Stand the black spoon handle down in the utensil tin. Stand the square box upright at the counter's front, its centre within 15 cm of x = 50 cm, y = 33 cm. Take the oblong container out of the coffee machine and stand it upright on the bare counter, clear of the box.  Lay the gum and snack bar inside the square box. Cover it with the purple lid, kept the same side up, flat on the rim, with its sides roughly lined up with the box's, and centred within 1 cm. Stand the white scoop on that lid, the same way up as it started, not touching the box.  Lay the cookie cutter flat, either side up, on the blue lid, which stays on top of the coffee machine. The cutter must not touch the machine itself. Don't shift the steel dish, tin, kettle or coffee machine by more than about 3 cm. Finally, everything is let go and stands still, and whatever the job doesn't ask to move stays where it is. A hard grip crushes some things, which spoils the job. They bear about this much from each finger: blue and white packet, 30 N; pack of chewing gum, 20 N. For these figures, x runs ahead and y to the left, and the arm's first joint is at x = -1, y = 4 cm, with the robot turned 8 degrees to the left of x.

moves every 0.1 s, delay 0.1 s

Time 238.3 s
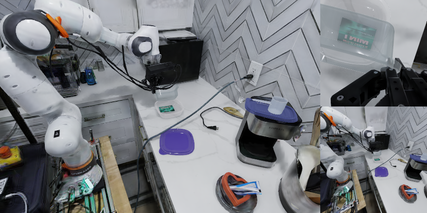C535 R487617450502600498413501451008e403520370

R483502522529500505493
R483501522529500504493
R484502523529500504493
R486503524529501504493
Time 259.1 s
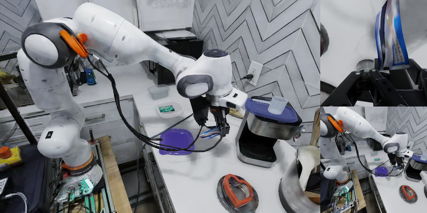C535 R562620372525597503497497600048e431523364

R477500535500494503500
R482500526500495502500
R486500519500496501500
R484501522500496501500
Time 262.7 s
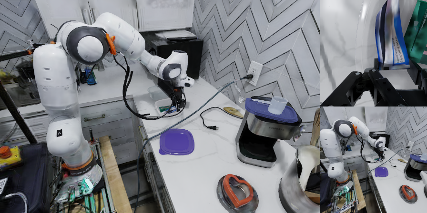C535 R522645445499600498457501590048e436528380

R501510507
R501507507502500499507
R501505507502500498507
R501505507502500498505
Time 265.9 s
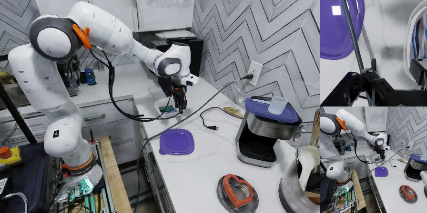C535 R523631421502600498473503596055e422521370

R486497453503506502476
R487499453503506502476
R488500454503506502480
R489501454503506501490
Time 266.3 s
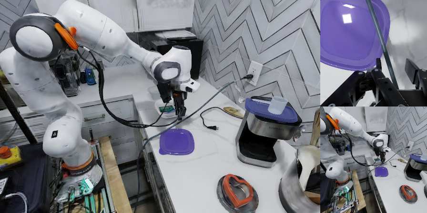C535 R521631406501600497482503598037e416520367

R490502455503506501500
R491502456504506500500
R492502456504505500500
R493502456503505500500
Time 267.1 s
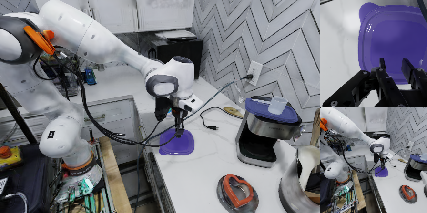C535 R518633378500600498498502600031e409519362

R497500479502501499500
R497500481502501499500
R497500482
R498500484501500500500
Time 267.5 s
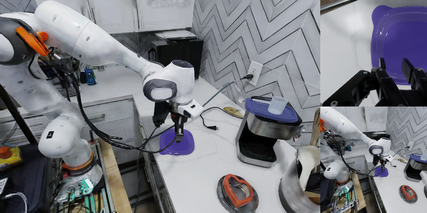C535 R517634372500600499503501600031e408519361

R498499488
R499499490
R498499490501499499500
R498499489
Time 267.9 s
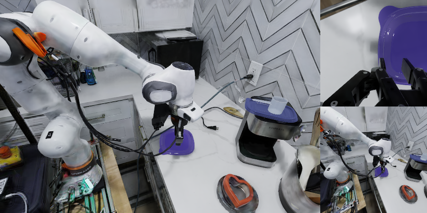C535 R517634369500600499505501600031e407519360

R498500488
R499499491
R499499494
R499499496
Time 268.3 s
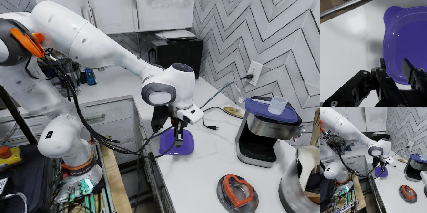C535 R517634366500600499506501600031e407519360

R499498497
R499498497
R499498497
R499499498
hold
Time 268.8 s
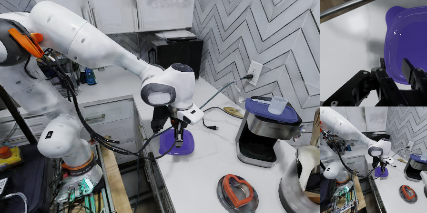C535 R517634365500600499505501600031e406519360

hold
R500500503
R501500503
R501500502
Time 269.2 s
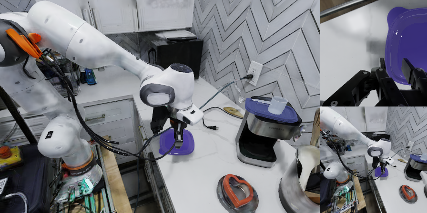C535 R516634365501600499503500600031e406519360

hold
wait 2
R501505501
R501510501500501501500
R501523502
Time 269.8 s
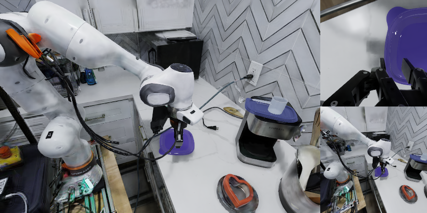C535 R516634365501600500503500600031e406519360

R501534503500502501500
R502540503
R502540502
R502533502
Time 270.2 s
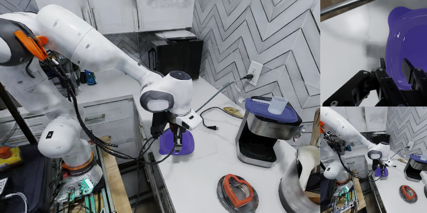C535 R516642365501600499503501600031e409519360

R502525502
R502519502
R502516503
R502512503
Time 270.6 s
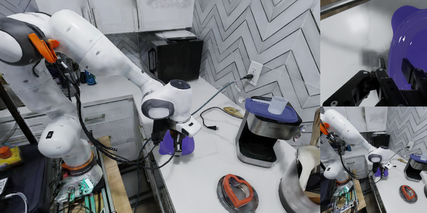C535 R516649365501600499503501600031e414520361

R502508503
R501506503
R501506503
R501506503
R501506502
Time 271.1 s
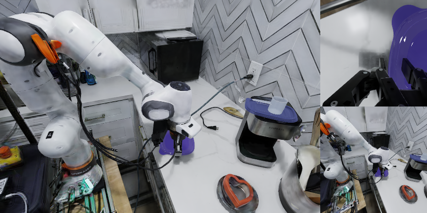C535 R516650365501600499503501600031e415520361

R501506502
R500505502
R500505501500501501469
R500505501500501501469
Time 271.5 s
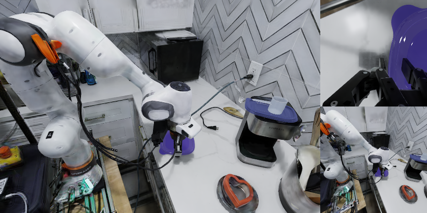C535 R517650366501600500505500600030e415520361

R500505500500501501472
R499506499500501501482
R499505498500501501484
R499505498500501501484
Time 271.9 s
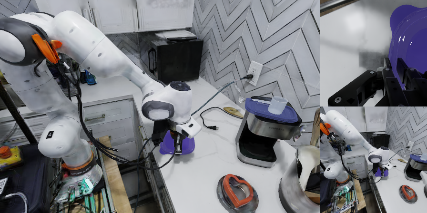C535 R517650366501600500505500600016e416520361

R499505499500500501484
R499505499
R499505499
R499505499
R499505499
R500501496
R501498494
R505497485
R510497476
R515495468
R518494464
R515478469
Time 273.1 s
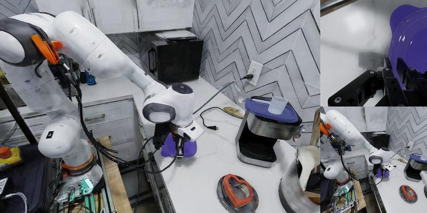C535 R519650361502600501507499600016e417520360

R512462477
R507449487
R504440493
R499446494
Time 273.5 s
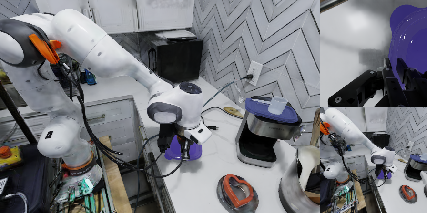C535 R523644356501600501507499600016e418520360

R496455494
R494468493
R494478493498498501490
R495484492498498501490
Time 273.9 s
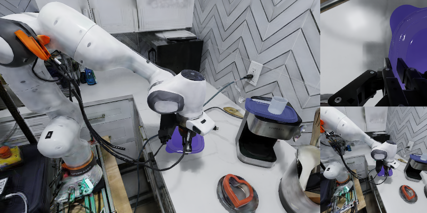C535 R524635356501600502507498600016e413520359

R496486492498498501490
R496486492498498501490
R496486492498498501490
R497487493
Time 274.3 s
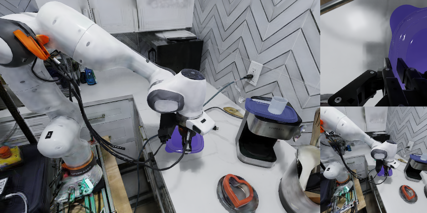C535 R523634356500600502507498600016e413520359

R497489495
R498494498
R498498501
R499501502
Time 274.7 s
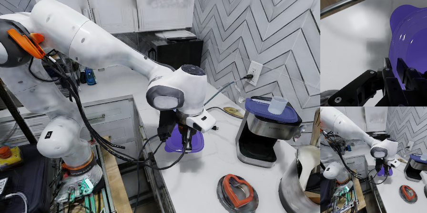C535 R523630354500600500506500600016e411519359

R500503501
R500503500
R500503499
R500503500
R500503500
R500503500
R501502500
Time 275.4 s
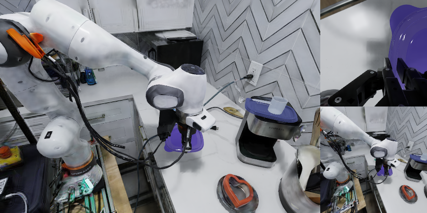C535 R522630354500600500505500600016e411519359

hold
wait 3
R501499506
R501499512500499499490
R499498525500497499490
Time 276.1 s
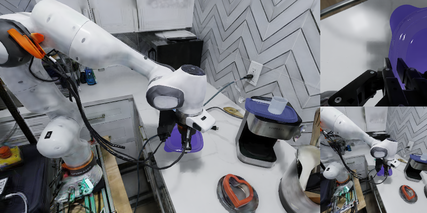C535 R522631354500600500505500600016e411519359

R498497537500495499490
R497496546500495499490
R495494551500495499490
R494493552501496499490
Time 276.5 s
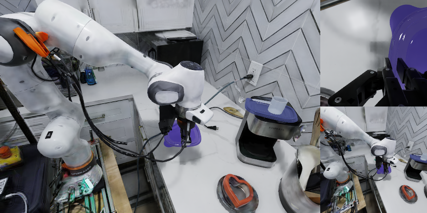C535 R522631363500600499498501600016e411519360

R494492551501496500490
R493492551502497500490
R493491551502497500490
R494490552502497500490
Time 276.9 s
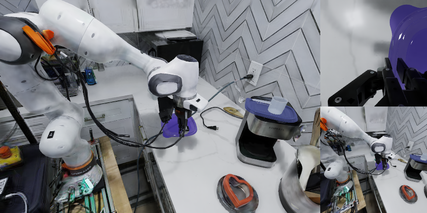C535 R521630378500600498490502600016e410519362

R494490552502497500490
R494490553502497501490
R494492553502497501490
R494494553502497502490
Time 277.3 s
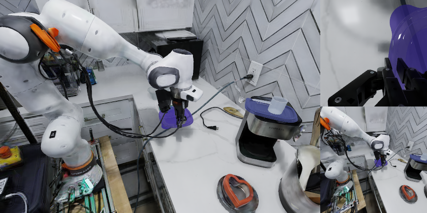C535 R520629392502600499483502599016e410519363

R495497553502497502490
R496500553502497503490
R497503553501497503490
R497505553501497503490
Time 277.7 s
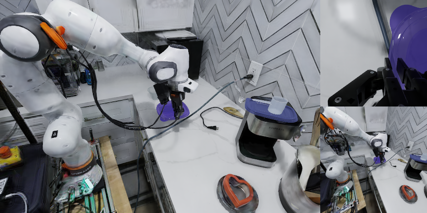C535 R518628406502600499477501597016e412520365

R497507553501497503490
R498507551501498502490
R499507546502498502490
R500506540
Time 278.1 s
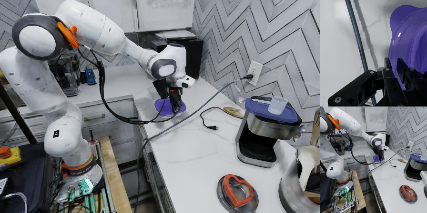C535 R517631419501600499470501596016e417520368

R502509530502500501490
R503511523
R503512517
R502510514
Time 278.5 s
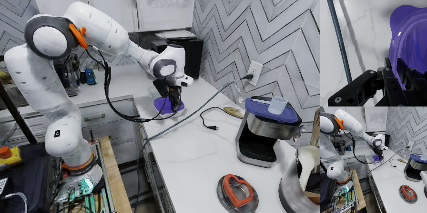C535 R516634426500600499467501594016e420521370

R502509512501503500490
R501508511501503500490
R501506510501503500490
R501506508501503500490
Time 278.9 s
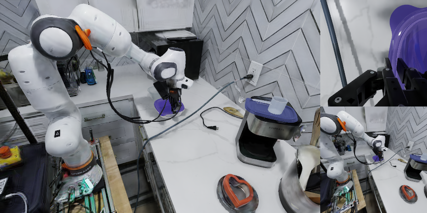C535 R516637428500600499467500594016e423522371

R501507507501503500490
R501505507501503500490
R500503507501503500490
R500501506501503500490
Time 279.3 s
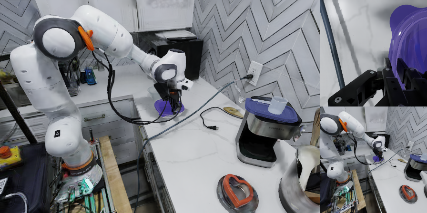C535 R517639428500600500467500594016e424522372

R500501506501503500490
R500501506501503500490
R499501506
R500501505501502500514
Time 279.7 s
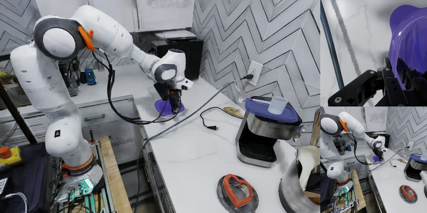C535 R517639429500600500468500595016e424522372

R500500503501501500510
R500500501500501500510
hold
hold
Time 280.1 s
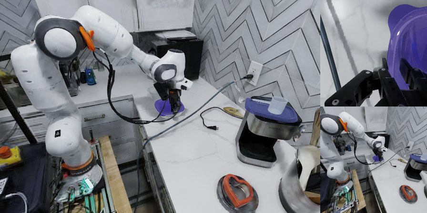C535 R517639430500600500470500595025e424522372

hold
hold
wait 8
R500494500
R500489500
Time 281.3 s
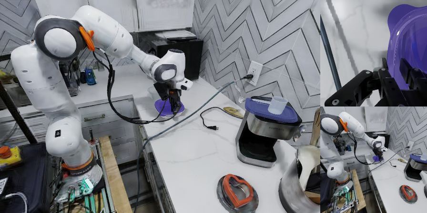C535 R517639430500600500470500595025e424522372

R503473497
R505459493500501499500
R515448484501504497500
R523443475501507496500
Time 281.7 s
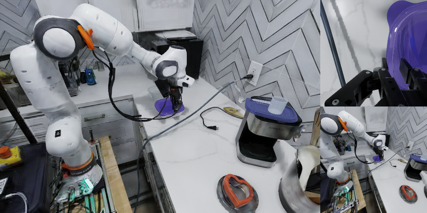C535 R519634430500600500471500596025e423522372

R528444467501509495500
R531448463501510495500
R532452463500510494500
R533454464500510494500
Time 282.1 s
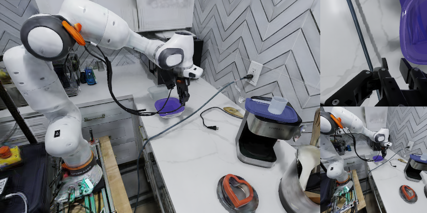C535 R528618422506600502479499598025e420521369

R533454465499510494500
R533454465499510494500
R533454464498510494500
R534454464498511495500
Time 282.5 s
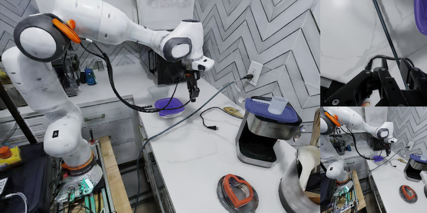C535 R539605412512599503489499599025e420521367

R534454465498511495500
R536455466498511495500
R537457467498510495540
R538459467498510495540
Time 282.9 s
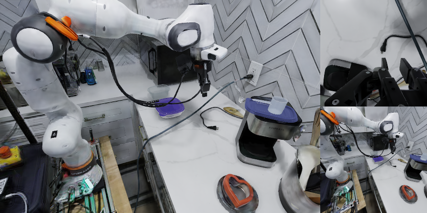C535 R549591402519598501500499600027e421521366

R537463469498510495540
R535467471498509495532
R534471472497509496523
R534473472497509496514
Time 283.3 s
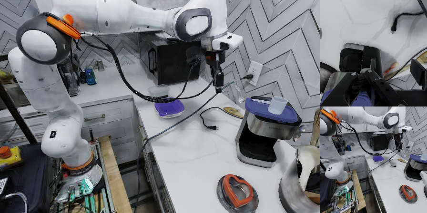C535 R559580393525597499509499600061e425522366

R534475471497509496500
R535477470498510496500
R536479469498510496500
R537481468497510495500
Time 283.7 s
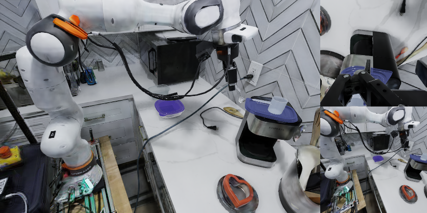C535 R569574385529596496518499598070e431523366

R538483468497510495500
R538485468497510495500
R538487468497510495500
R536489469497510495500
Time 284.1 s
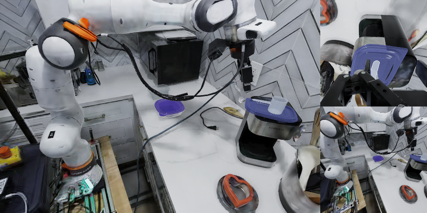C535 R579569376533594491527500596070e438526366

R530492475497508496500
R526493479498507497500
R523493482498505497500
R520493483498505497500
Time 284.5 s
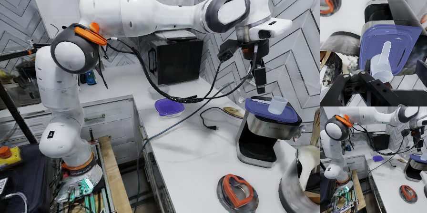C535 R587568369536592487534500594070e444529366

R517493484498504497500
R514494486498504498500
R511494488498503498500
R510494489498503498500
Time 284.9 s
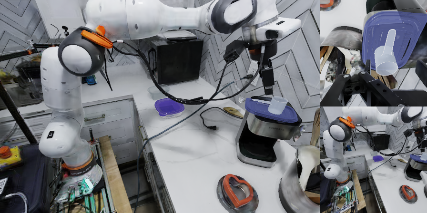C535 R591568366537592485538500593070e448531366

R509495489499503498500
R509495488499503498500
R509495488499503499500
R508495490
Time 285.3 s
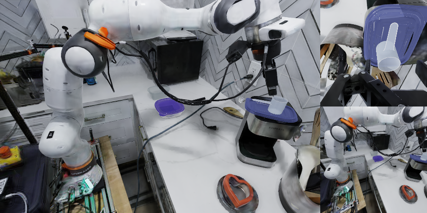C535 R593567364538591484540500592070e450532367

R506496492
R503496494
R501496494
R500496494
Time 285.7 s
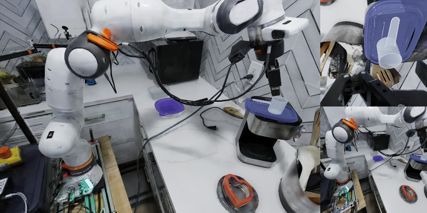C535 R595567363538591483540500591070e451533366

R500496494
R500497495
R500499497
hold
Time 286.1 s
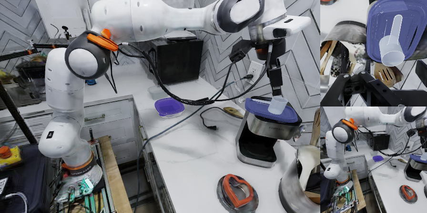C535 R595566362538591482541500591070e451533366

hold
R500500502
hold
hold
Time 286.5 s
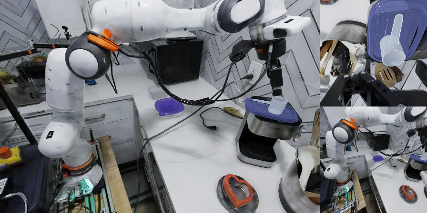C535 R595566362538591482541501591070e452533366

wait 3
R501504500
R503507501
R507514501500499500500
R511521501500498499500
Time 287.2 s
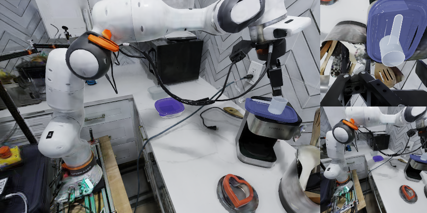C535 R595567362538591482541501591070e452534366

R512520501
R512518501
R508512501
R504506501
